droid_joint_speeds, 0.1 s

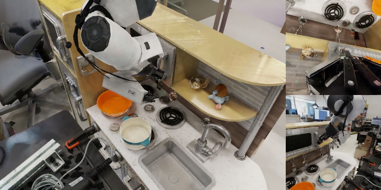R joints 39 20 -23 -126 138 171 -136, 594 125 306, 64 22 -74, -33 94 -1, 0. Camera 211 -333 777, 43 58 -69, 81 -59 0

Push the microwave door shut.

[0.02, 0.06, -0.02, 0.07, -0.11, 0.00, 0.13, 1.00]
